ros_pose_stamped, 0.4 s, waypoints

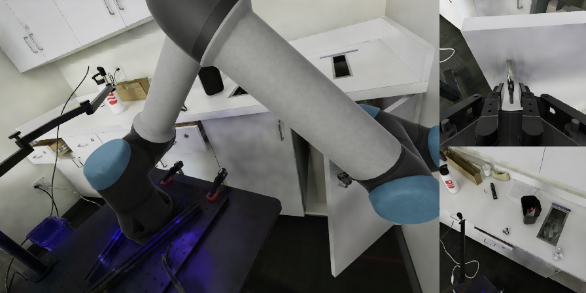R 381 -442 -131, 40 58 -71, 82 -57 0, 24. Camera -154 -511 371, 62 60 -51, 52 -80 -30
pose: {position: {x: 0.3812, y: -0.4416, z: -0.1314}, orientation: {x: -0.818, y: -0.431, z: -0.336, w: 0.178}}
gripper: {position: 0.0237}

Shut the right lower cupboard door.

pose: {position: {x: 0.4864, y: -0.3063, z: -0.1315}, orientation: {x: -0.882, y: -0.275, z: -0.366, w: 0.111}}
gripper: {position: 0.0239}
